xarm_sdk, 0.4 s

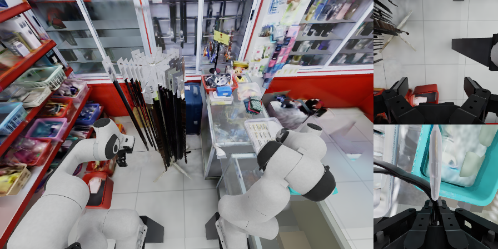R 303 -732 184, -18 -2 -98, -96 -22 18, 5. L 329 305 314, -3 -1 -100, -100 1 3, 85. Camera -82 -41 1125, 62 -2 -78, -5 -100 -1
right.set_servo_cartesian([303.0, -732.3, 183.7, 169.7, 1.4, -77.4])
right.set_gripper_position(46)
left.set_servo_cartesian([329.4, 304.6, 313.6, 178.6, -0.8, -90.4])
left.set_gripper_position(849)

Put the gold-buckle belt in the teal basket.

right.set_servo_cartesian([256.7, -784.0, 189.1, 169.6, 0.0, -69.8])
right.set_gripper_position(4)
